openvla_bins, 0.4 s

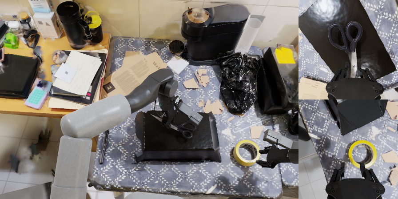R 444 230 1098, -47 22 85, 43 -78 44, 39. L 88 100 1136, 14 57 81, -55 73 -41, 20. Camera 1200, 2 -48 -87

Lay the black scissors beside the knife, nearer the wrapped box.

128 128 128 128 128 128 141 121 130 127 128 131 135 0
